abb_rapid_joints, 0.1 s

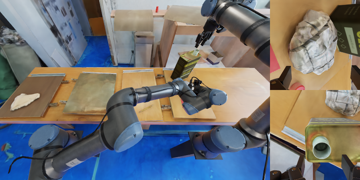R joints -81 -106 -72 -92 92 158, 622 -478 336, 0 4 -100, -50 87 4, 58. L joints -159 -155 -37 -52 128 -142, 369 -431 125, 70 -10 -71, 70 -11 71, 87. Camera -113 2 761, 59 1 -81, 1 -100 0
T_ROB_R: MoveAbsJ [-81.3,-105.9,-71.7,-92.3,92.1,157.9], vmax, fine, tool0;
T_ROB_R: g_MoveTo 58.2;
T_ROB_L: MoveAbsJ [-158.8,-155.2,-36.9,-52.0,128.0,-142.4], vmax, fine, tool0;
T_ROB_L: g_MoveTo 87.3;

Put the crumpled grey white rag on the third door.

T_ROB_R: MoveAbsJ [-81.2,-105.8,-71.7,-92.3,92.1,157.9], vmax, fine, tool0;
T_ROB_R: g_MoveTo 58.8;
T_ROB_L: MoveAbsJ [-158.8,-156.0,-36.3,-51.8,128.0,-142.4], vmax, fine, tool0;
T_ROB_L: g_MoveTo 87.2;
